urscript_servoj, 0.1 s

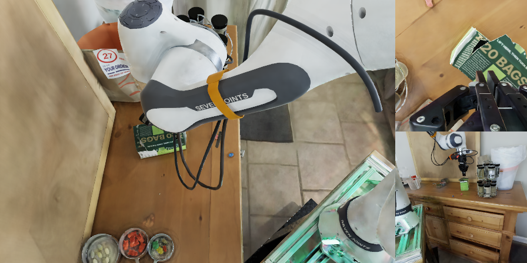R joints 12 5 13 -124 -5 129 16, 503 221 141, 2 -2 -100, -22 98 -3, 10. Camera 163 399 794, 35 -30 -89, -65 -76 0
servoj([0.2034, 0.0852, 0.2248, -2.1670, -0.0795, 2.2523, 0.2723])
rq_move(227)

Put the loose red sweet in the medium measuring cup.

servoj([0.1717, -0.0437, 0.1980, -2.3164, -0.0119, 2.2652, 0.1566])
rq_move(200)
